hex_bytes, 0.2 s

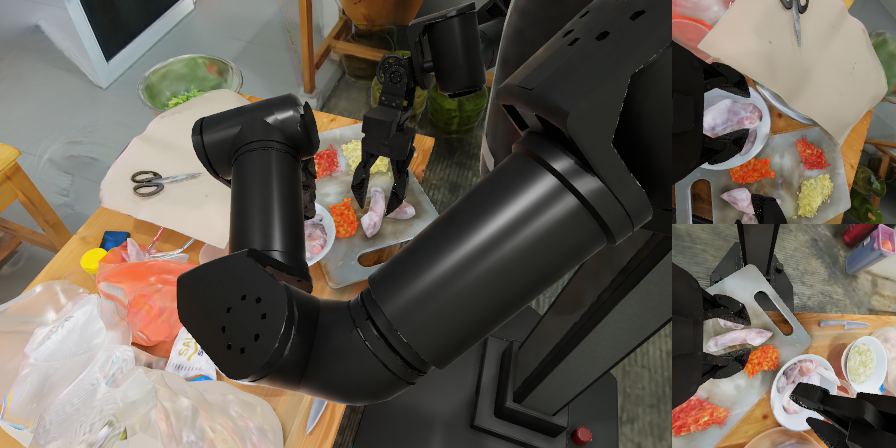R 74 674 575, -15 92 -36, -93 0 38, 44. L -106 658 532, -19 92 35, 97 13 19, 60. Camera 715, 0 78 62, 100 0 0

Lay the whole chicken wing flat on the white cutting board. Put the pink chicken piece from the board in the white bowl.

7CE8048718127E68018717D480588C8008008005AD
